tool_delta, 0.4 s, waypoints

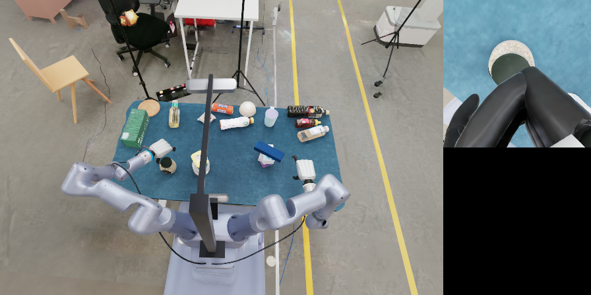R 376 1106 506, -41 81 40, -7 -47 88, 94, tips -24 76 135, -35 157 140, -32 79 89, -45 82 71, -59 81 57. L -306 1111 576, -1 100 1, 71 0 70, 94, tips -1 75 138, 12 157 144, 18 81 91, 33 83 75, 50 82 65. Camera 1274, 0 87 50, 100 0 0

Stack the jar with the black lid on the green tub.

R500500500500500500506t500500500i500500500 L510489558500499498506t500500500i500500500
